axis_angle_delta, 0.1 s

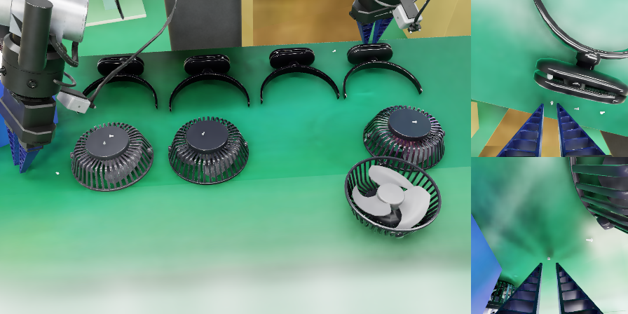R 418 -350 19, 17 -32 -93, 80 60 -6, 21. L 112 354 18, 1 4 -100, 29 -96 -4, 21. Camera 972 -6 624, -67 4 -75, 7 100 -1

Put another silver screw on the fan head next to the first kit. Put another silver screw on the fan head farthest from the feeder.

right position: -0.2 0.2 -0.5; rotation: 0.76 0.61 -0.22 0.2; gripper: 2.1
left position: -0.1 -0.3 -0.4; rotation: -0.81 -0.16 -0.56 0.1; gripper: 2.1
